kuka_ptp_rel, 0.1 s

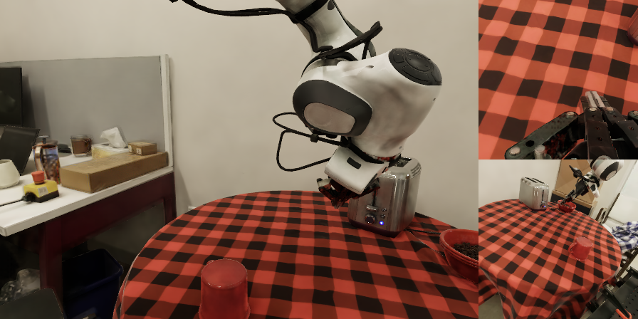R joints 7 30 -21 -111 75 138 62, 676 -61 150, 44 45 -78, 74 -67 3, 0. Camera 129 -316 384, 68 70 -24, 72 -70 1

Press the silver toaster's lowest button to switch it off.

PTP_REL {A1 -0.72, A2 1.17, A3 0.64, A4 1.02, A5 2.73, A6 0.64, A7 -0.91}
GRIP(0.1)
